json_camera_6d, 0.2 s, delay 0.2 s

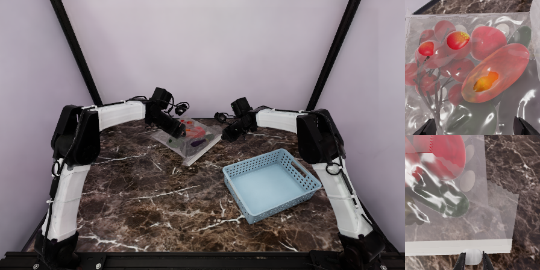R 103 9 924, -45 33 83, 67 -49 56, 16. L -113 -18 880, 38 33 86, 77 41 -50, 72. Camera 658, -1 -77 -64
{"right": {"position": [0.103, 0.009, 0.924], "rotation": [-0.590, -0.808, 0.005, 0.673, -0.488, 0.556], "gripper": 0.016}, "left": {"position": [-0.113, -0.018, 0.880], "rotation": [0.514, -0.852, 0.096, 0.767, 0.407, -0.495], "gripper": 0.072}}

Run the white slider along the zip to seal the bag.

{"right": {"position": [0.116, 0.003, 0.938], "rotation": [-0.588, -0.809, 0.010, 0.669, -0.480, 0.568], "gripper": 0.009}, "left": {"position": [-0.122, 0.010, 0.884], "rotation": [0.544, -0.819, 0.184, 0.771, 0.400, -0.496], "gripper": 0.072}}
